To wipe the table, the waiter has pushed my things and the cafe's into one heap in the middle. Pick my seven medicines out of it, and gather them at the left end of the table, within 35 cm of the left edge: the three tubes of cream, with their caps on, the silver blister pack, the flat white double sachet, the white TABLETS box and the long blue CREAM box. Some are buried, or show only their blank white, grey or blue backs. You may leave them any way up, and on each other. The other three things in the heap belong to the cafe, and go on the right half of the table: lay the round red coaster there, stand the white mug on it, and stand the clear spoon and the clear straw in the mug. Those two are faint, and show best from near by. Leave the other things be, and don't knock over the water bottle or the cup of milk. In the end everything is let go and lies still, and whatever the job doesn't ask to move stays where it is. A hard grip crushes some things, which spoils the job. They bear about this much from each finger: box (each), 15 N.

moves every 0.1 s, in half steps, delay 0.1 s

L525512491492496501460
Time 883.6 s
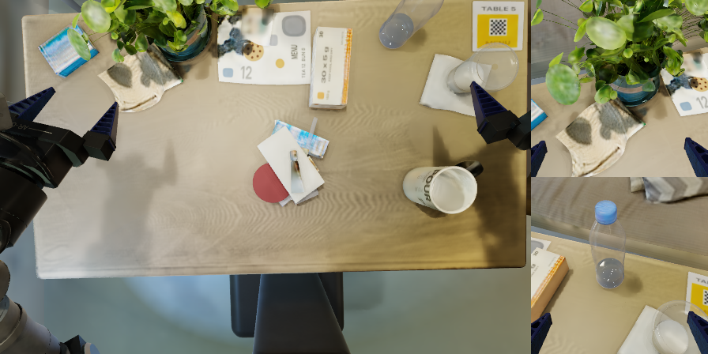C593 R586613283478555580596496529104e615589167 L427616278521556580597498476103e417605166

L553522483483494504460
L552512487488500502460
L550512488488498502470
L555522483483494504482
L573522479483496504494
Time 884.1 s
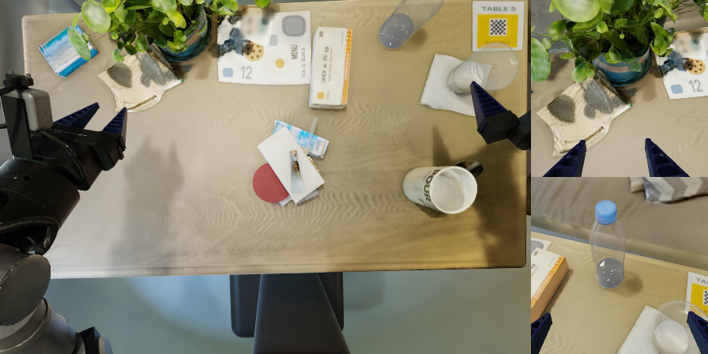C593 R586613283478555580596496529104e615589167 L437621274515567573598498482043e421607170

L544512488490498503500
L546512488490500501500
L553522483484494502500
L571524479479496503500e514498546
L544512489488498502500e494490531
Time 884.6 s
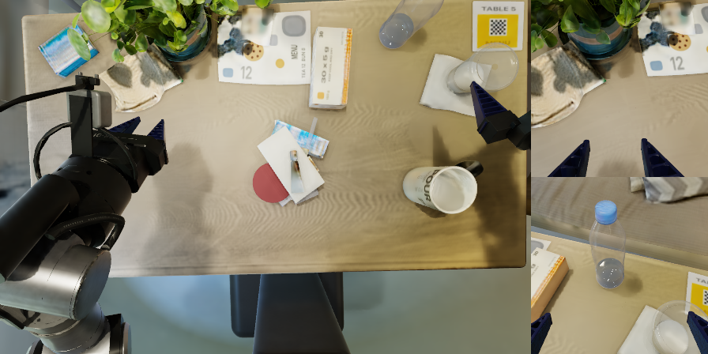C593 R586613283478555580596496529104e615589167 L451627269510577563599497488040e427608178

L540514489490498503500
L553524481484494502500
L569526479480496501500
L540514489488498502500e497486536
L540514489488498502500e474474545
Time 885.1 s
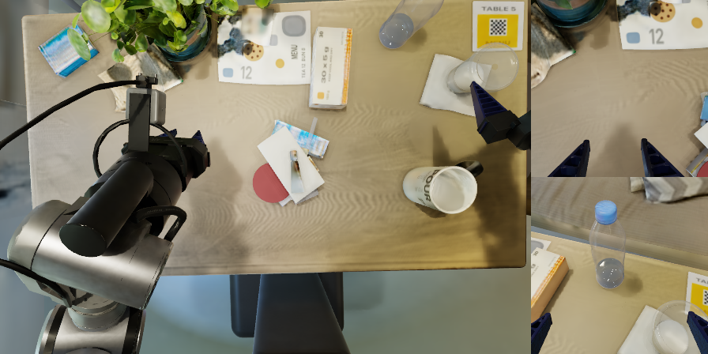C593 R586613283478555580596496529104e615589167 L464632265506585552600498492040e432607188

L549524482483494504500
L565526478481496504500
L534516490489500505500e476454557
L533514492490500503500
L549522482482494502500
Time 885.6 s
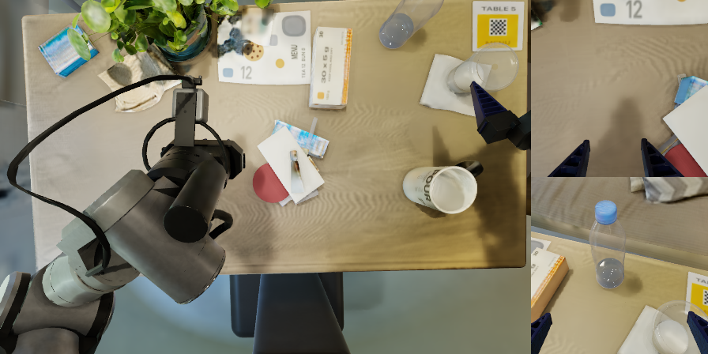C593 R586613283478555580596496529104e615589167 L476636261503591541600498497040e426597202

L566526476480494501500e532464563
L533514492489498505500
L534516490488498502500
L551524480482494502500e544484532
L563526478480494501500e552480537
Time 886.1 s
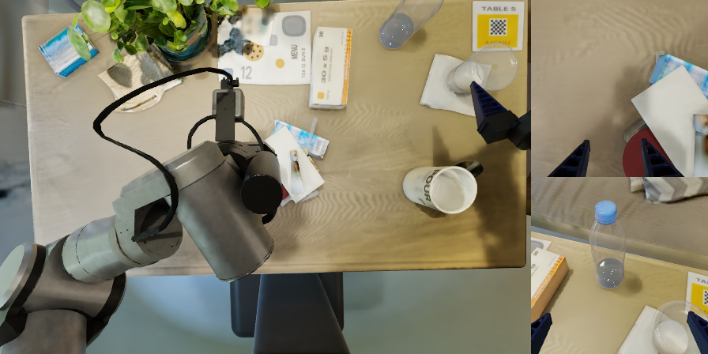C593 R586613283478555580596496529104e615589167 L488642256501596526600499502040e434593212

L535514492490496503500
L536516488488496500500
L547522482484494500500e537482523
L549520482484494500500e537474527
L533516492490496503500
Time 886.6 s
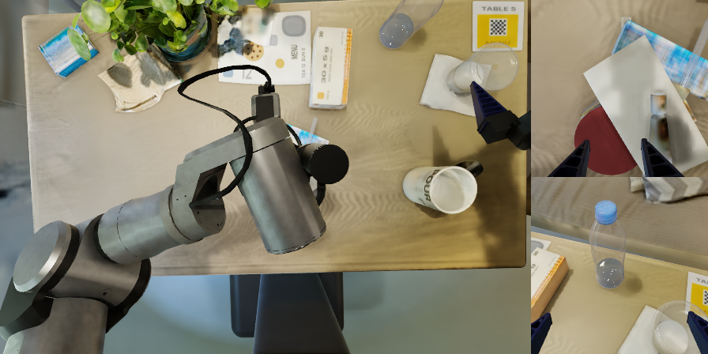C593 R586613283478555580596496529104e615589167 L501647251500599512600499507040e444589219

L529514492490498501500
L525512491492498501500
L521508495494496499500e510474519
L517508494494498499500e503466525
L506506503
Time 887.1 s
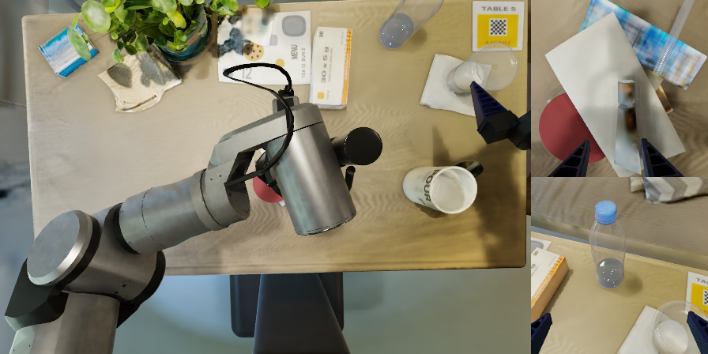C593 R586613283478555580596496529104e615589167 L509650248501600504600499510040e451585222

L508506497498498502500
L511504495496498499500
L510504497496498499500e504472517
L510504497496498499500e503466521
L499504504
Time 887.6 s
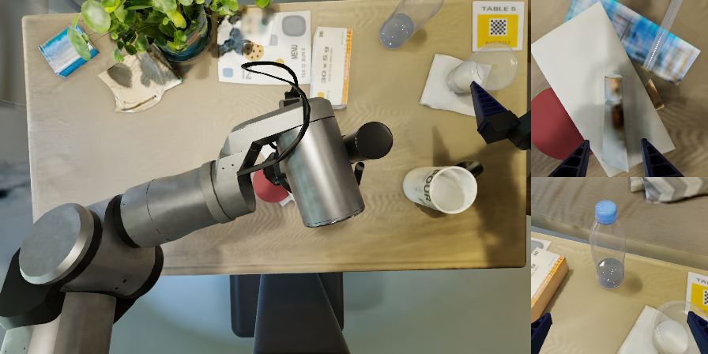C593 R586613283478555580596496529104e615589167 L512651247501600500599499511040e452581225

hold
hold
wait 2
L498512500501502492500
L496524499502504482500
L495536495500504484500
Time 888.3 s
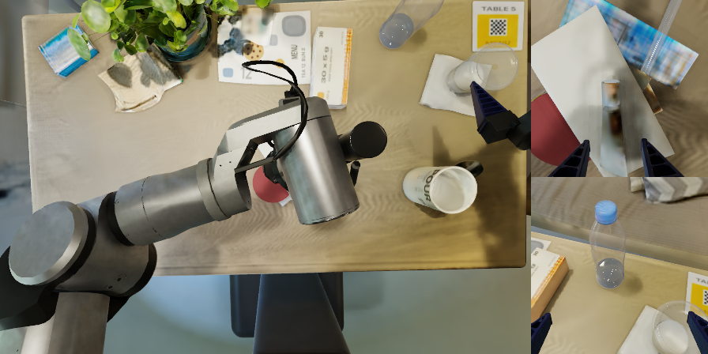C593 R586613283478555580596496529104e615589167 L512653248505600501599495510040e450580225

L501538496499502490500
L502530498
L500522500
L502510498500500500494
L500504498500500500494
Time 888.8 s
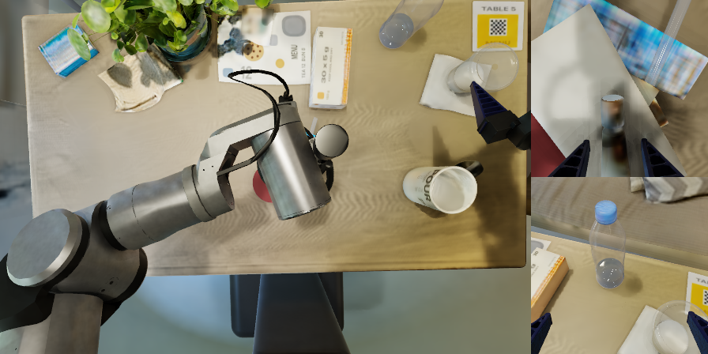C593 R586613283478555580596496529104e615589167 L512660247511599501599489509039e446584222

L500502498500500500488
L500502498500500500488
L500502498500500500488
L500500498500500500488
L500500500500500500488
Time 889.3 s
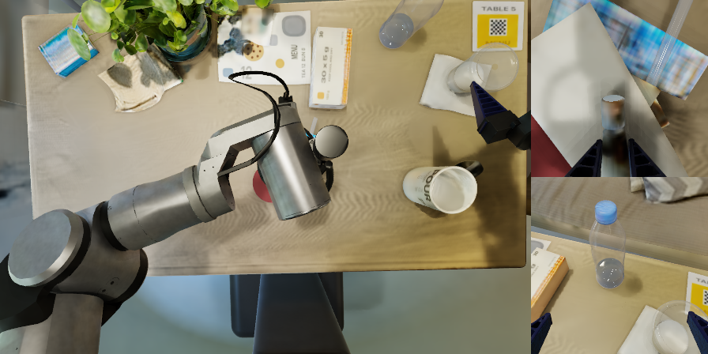C593 R586613283478555580596496529104e615589167 L512660247511599501599489509019e446584222

L500500500500500500491
L500500500500500500491
L500500500500500500494
L500500500500500500494
L500486500500500500504
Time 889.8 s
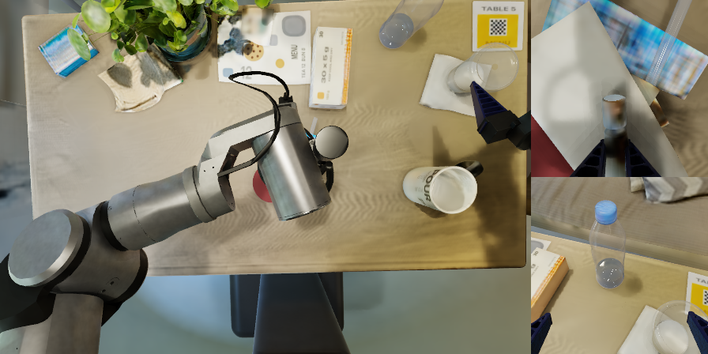C593 R586613283478555580596496529104e615589167 L512660247511599501599489509016e446584222

L500474500
L501450504
L502434502
L503456504
L503486504
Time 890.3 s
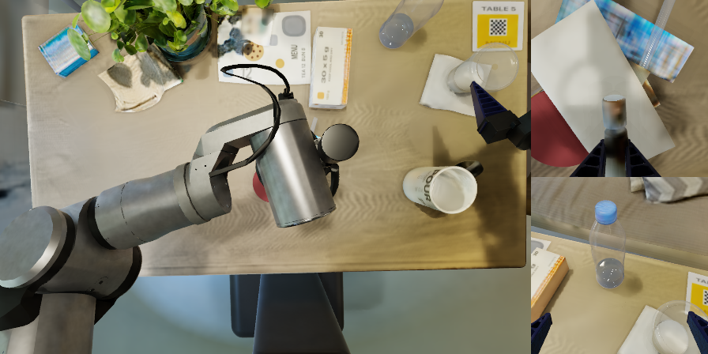C593 R586613283478555580596496529104e615589167 L512651247511599501599489509016e445581224

hold
hold
L469498502502502500500
L439500504502504502500
L451500502
L456498500502504500500
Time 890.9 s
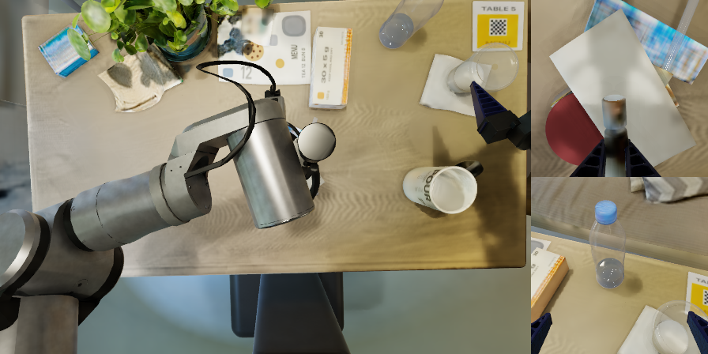C593 R586613283478555580596496529104e615589167 L505650248510600502599490507016e439580223

L441498503502506500500
L429502505502504502500
L461500503
L462500501502502500500e464482495
L443498503502506500500e451478490
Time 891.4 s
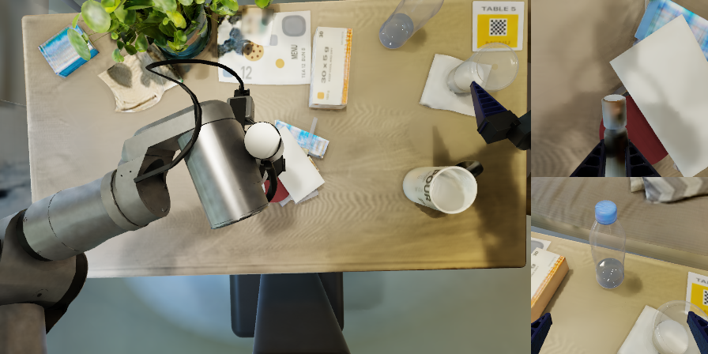C593 R586613283478555580596496529104e615589167 L491651248509600503600491504016e428579221

L425500504503506504500
L462500499
L462500501502502500500
L443500505502504500500
L427500505502504502500
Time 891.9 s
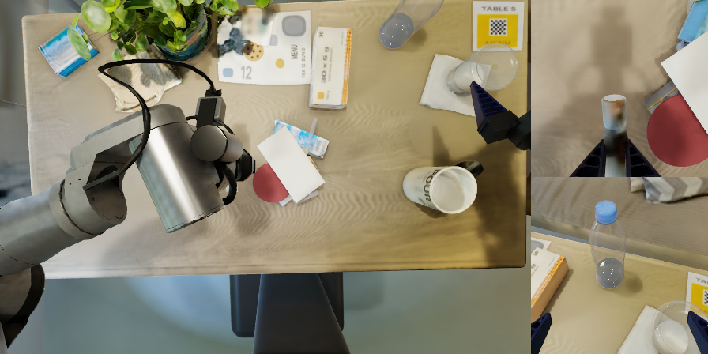C593 R586613283478555580596496529104e615589167 L477651249507600505600493499016e417575217

L461498503
L459500503502502502500
L443500503502504502500
L429500503502504502500
L461498503
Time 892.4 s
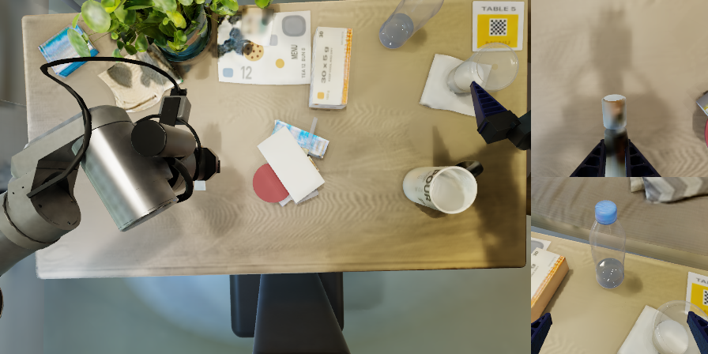C593 R586613283478555580596496529104e615589167 L461651250505600506600496496016e407571211

L459500503502502500500
L443500505504504501500
L425500504503502504500
L460500501e483500478
L459502503500502500500e485500478
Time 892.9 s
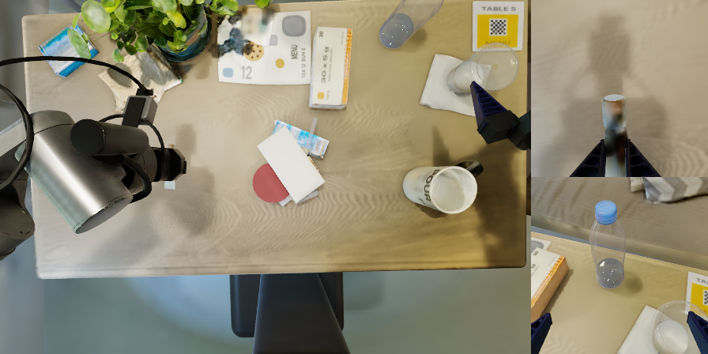C593 R586613283478555580596496529104e615589167 L447651251503600508600498493016e399567205

L443504503502504500500
L425504506504502502500
L459502503
L463520503502500502500
L455538504
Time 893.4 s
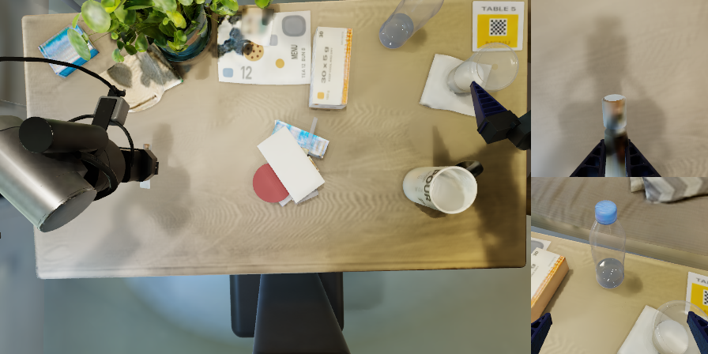C593 R586613283478555580596496529104e615589167 L435653252503600509599499489016e395565199

L443546501500502502500
L466552500
L486554498
L499550496
L496540498
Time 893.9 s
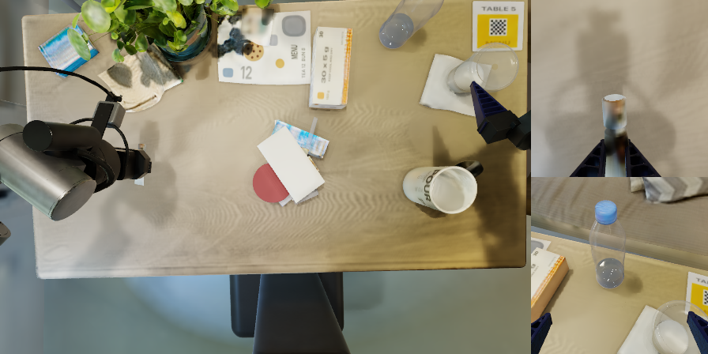C593 R586613283478555580596496529104e615589167 L427665252502599510599499488016e395569197

L498526498
L498520500e507520495
L500520500
L500518500
L500514502
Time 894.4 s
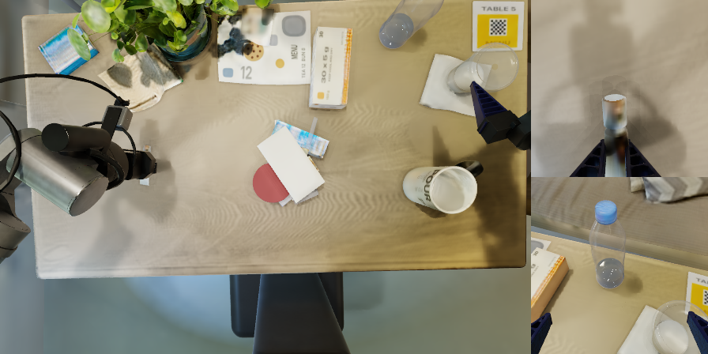C593 R586613283478555580596496529104e615589167 L427672252502600510599499488016e397574197

L500514500
L500510498
L500510500
L500512500
L500514498
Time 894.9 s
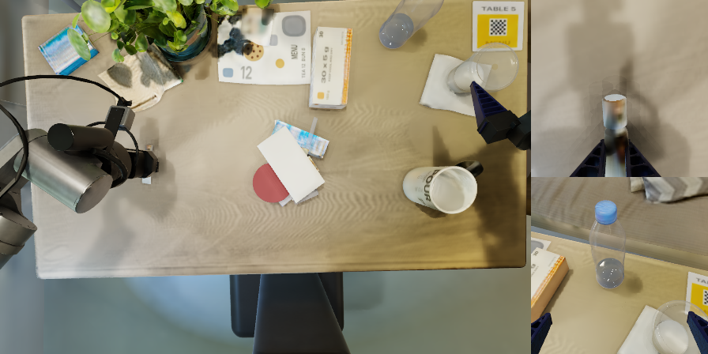C593 R586613283478555580596496529104e615589167 L427674252502599510599499488016e398575197

L498508498500500500516
L500502500500500500516
L500500500500500500511
hold
hold
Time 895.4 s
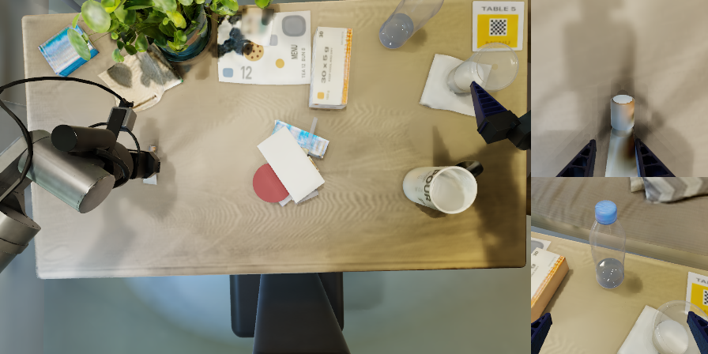C593 R586613283478555580596496529104e615589167 L427676252502599510599499488031e398576197

hold
hold
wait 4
L500466500
L500432500
L509402507502500502500
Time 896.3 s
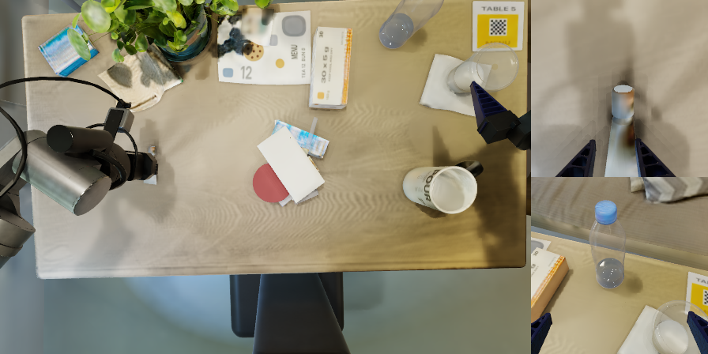C593 R586613283478555580596496529104e615589167 L426672251502600509599499488031e397574197

L515392506
L541420509500494500540
L560454508496486499540
L572470503494486497540
L570482505496484499528e536530533
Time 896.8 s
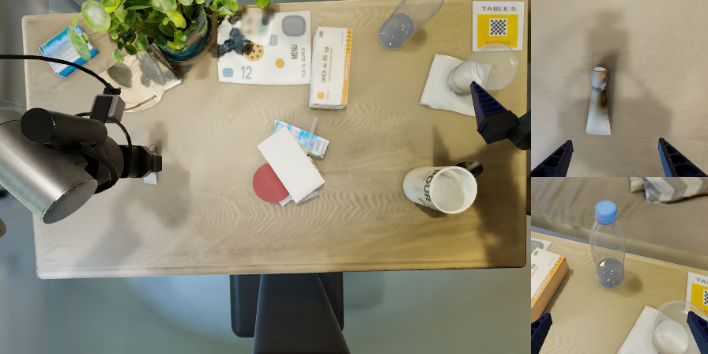C593 R586613283478555580596496529104e615589167 L435653252500600507600500496071e397567201

L572494503494484499515e542538534
L576498504494484497500
L545498508498490500500
L546500504496490499500
L558502503494484499500
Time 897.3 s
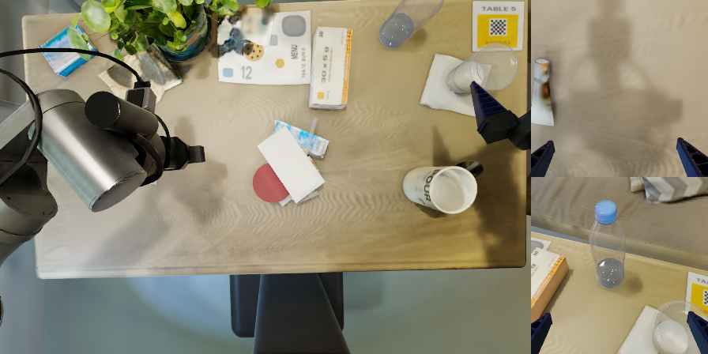C593 R586613283478555580596496529104e615589167 L451651253500600502600500510092e406574209

L574500504494484497500
L544500502496490499500
L544500504496490499500
L558502503494482499500e540496531
L574500504492482497500e548494534
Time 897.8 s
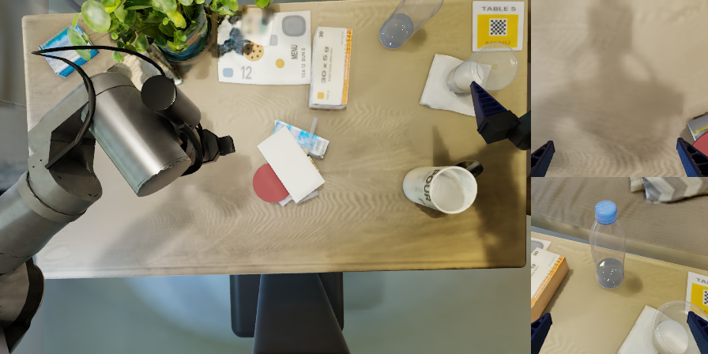C593 R586613283478555580596496529104e615589167 L466652253501600497597500524092e417578215

L544500504496490499500
L544502502496490498500
L558502501494484497500
L572500503494484497500
L546500502496490499500
